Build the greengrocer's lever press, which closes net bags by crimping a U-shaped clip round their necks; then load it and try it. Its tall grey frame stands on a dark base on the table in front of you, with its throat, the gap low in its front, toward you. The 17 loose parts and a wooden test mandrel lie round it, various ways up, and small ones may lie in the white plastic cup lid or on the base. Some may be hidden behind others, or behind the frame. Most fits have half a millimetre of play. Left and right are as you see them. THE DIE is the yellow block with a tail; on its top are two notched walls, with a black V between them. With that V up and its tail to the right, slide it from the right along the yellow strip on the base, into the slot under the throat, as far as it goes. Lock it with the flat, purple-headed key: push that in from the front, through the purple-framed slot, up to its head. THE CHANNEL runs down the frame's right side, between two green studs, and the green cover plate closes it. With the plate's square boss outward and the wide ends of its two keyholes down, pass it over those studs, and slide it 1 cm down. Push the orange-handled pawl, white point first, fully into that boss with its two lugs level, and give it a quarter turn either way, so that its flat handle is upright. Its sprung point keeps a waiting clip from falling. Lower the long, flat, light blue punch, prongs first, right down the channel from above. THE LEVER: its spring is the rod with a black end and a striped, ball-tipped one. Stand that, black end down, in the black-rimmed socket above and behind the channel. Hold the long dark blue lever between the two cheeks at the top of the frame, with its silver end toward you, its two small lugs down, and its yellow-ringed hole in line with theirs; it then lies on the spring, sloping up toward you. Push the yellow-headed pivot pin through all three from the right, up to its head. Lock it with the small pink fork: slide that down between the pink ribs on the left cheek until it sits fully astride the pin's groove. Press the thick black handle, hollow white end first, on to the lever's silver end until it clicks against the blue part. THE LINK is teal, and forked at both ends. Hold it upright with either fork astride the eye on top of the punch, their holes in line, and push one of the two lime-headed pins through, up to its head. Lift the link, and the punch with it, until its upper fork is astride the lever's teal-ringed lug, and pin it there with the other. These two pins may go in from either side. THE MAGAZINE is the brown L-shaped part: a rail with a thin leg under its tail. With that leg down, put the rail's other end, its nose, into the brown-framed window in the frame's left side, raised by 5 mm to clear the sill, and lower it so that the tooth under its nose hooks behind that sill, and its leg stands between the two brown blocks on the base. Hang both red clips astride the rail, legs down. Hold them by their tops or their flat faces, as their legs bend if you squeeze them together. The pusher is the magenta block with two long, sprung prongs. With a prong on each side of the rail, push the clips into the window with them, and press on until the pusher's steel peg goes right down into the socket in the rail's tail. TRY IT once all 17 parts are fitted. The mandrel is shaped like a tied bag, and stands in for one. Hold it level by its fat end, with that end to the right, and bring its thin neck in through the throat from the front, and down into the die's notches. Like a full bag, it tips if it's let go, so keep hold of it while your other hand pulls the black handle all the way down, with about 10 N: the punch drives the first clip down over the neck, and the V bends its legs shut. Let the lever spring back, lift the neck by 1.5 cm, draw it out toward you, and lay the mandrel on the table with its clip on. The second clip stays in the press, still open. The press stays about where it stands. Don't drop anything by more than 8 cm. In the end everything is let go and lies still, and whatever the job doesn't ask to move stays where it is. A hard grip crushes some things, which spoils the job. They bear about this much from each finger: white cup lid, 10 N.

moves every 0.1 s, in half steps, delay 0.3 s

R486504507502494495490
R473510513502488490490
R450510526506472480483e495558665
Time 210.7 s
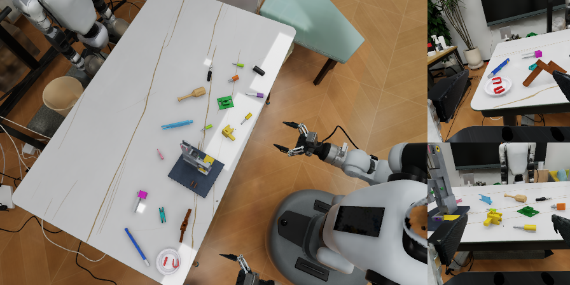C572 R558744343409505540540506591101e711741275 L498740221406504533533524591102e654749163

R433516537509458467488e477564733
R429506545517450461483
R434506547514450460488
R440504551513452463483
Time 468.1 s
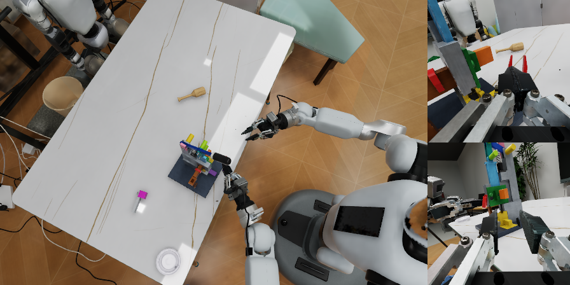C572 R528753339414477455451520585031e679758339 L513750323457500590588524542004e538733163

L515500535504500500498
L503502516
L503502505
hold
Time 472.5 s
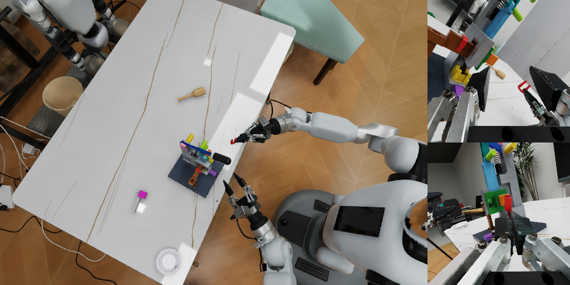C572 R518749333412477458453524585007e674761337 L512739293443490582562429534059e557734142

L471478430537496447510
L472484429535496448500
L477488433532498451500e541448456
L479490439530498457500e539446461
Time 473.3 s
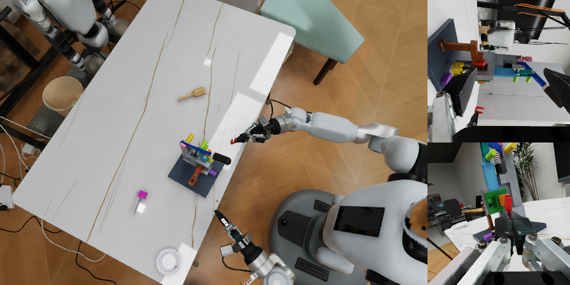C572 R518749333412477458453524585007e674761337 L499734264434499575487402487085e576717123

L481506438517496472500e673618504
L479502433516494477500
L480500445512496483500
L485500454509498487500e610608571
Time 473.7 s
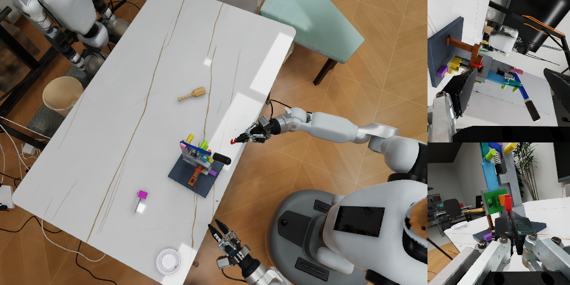C572 R518749333412477458453524585007e674761337 L497734254434503575467409475085e594724124

L486498467506498490500e576586566
L489494477505496496500
L496494491
Le509516514
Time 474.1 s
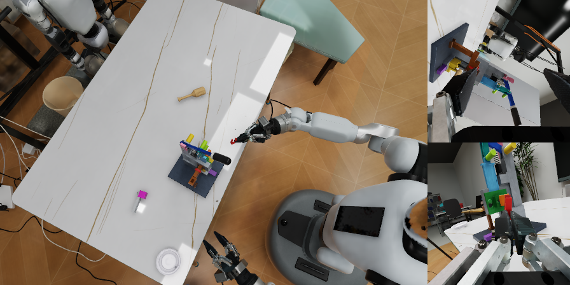C572 R518749333412477458453524585007e674761337 L494735246434505575459414469085e614739130

Le509514514
L498496501
hold
hold
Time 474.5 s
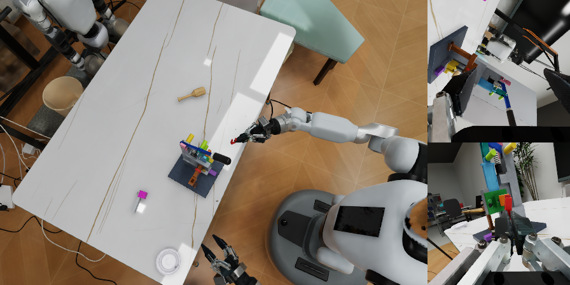C572 R518749333412477458453524585007e674761337 L494735245433505574459415468085e617743134

hold
R498508483506496499494
R496514464513492498494
R488522424525486501494
R483528391535482503494
R477520369544480508494
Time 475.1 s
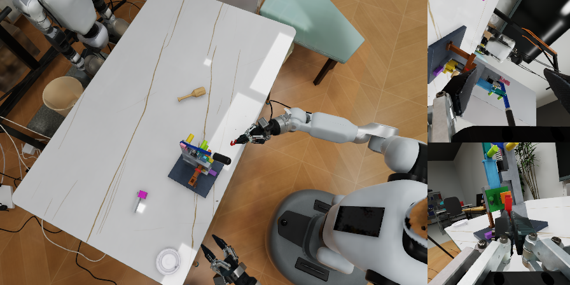C572 R518751330413480455452521585007e673761338 L494734245433504574459415468085e617744135

R471506365548480512494
R465484363554482521494
R463472363557484526494
R461458368560484533494e426514498
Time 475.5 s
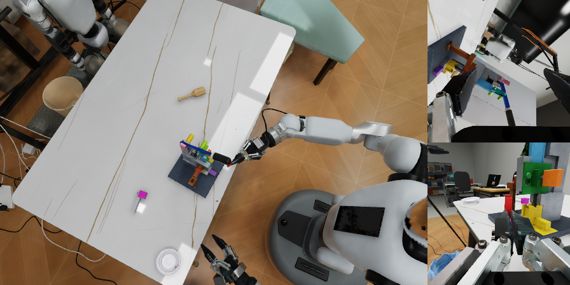C572 R512758301421496439440487579007e664762341 L494734245433504574459415468085e617744135

R459450378564486536494e419510497
R459446396566490539494
R462446407566490539494
R462454425565494538494
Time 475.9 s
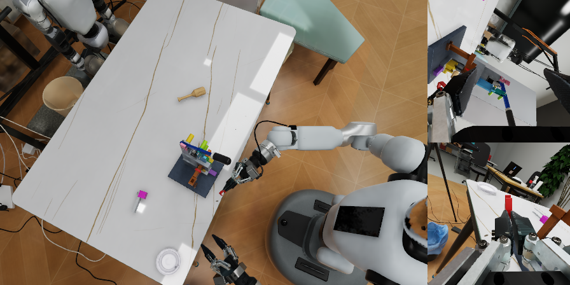C572 R503752276427510433442440555007e650762342 L494734245433504574459415468085e617744135

R463458436567496539494
R463466451568498536494
R462470463569498533494
R459480484569504529494
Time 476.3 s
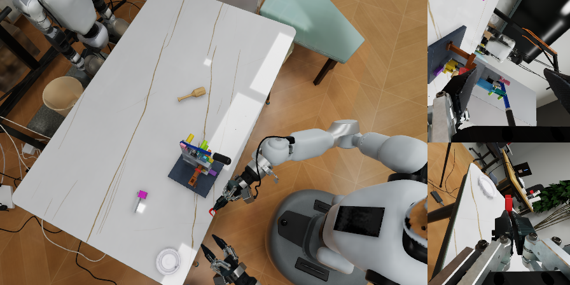C572 R496746264425522438459411519007e635760345 L494734245433504574459415468085e617744135

R458482496570508526494
R460486513571510523494
R461484525571512523494
R462486545572518521494
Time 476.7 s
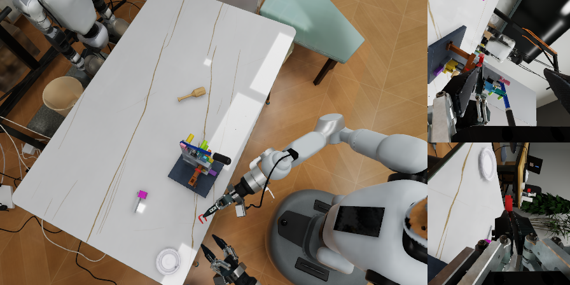C572 R487744261417534455478407471007e618753348 L494734245433504574459415468085e617744135

R465484552571522519494e437462493
R474478566569528518494e442466490
R481478571567530514494
R492472575566532517494
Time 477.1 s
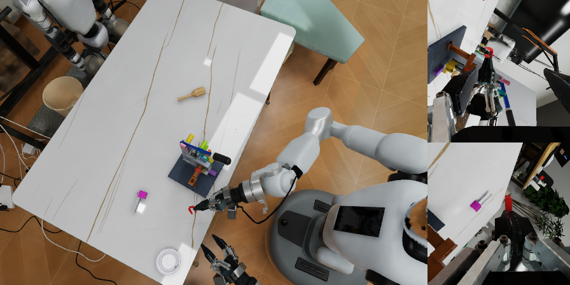C572 R478740274407535492483436425007e603744349 L494734245433504574459415468085e617744135

R501468577566536517494
R519480566561536515494
R528482558557534517494e524574435
R529508542543528510494e558606426
